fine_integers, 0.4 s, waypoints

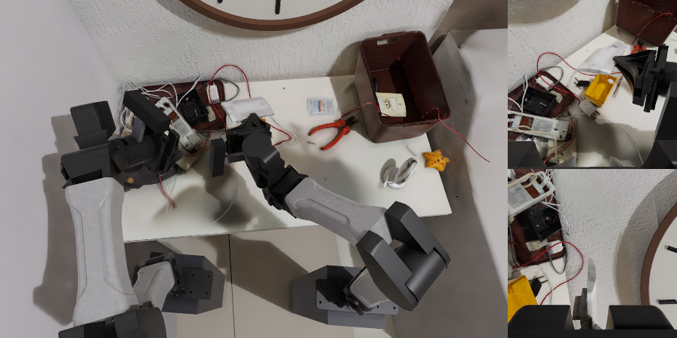R 387 54 177, 86 43 -27, 35 -11 93, 5. L 266 223 217, 63 -50 -60, -62 -79 1, 39. Camera -25 31 855, 38 2 -93, 7 -100 1
38722,5361,17651,13662,16873,14922,549,26643,22349,21664,24238,-8296,12123,3869

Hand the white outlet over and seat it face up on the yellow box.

38451,4746,9778,11437,17504,12943,0,26713,22358,21825,24188,-8354,12164,3960
